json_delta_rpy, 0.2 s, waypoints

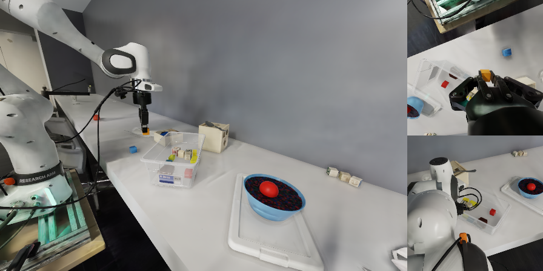R 355 -75 156, -4 -5 -100, 30 95 -6, 29. Camera 63 -749 370, 67 67 -32, 71 -70 5

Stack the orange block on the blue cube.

{"arm": {"position": {"x": -11.0, "y": 40.5, "z": -14.4}, "rotation": {"roll": 0.4, "pitch": -1.0, "yaw": 5.9}, "grip": 0.00}}
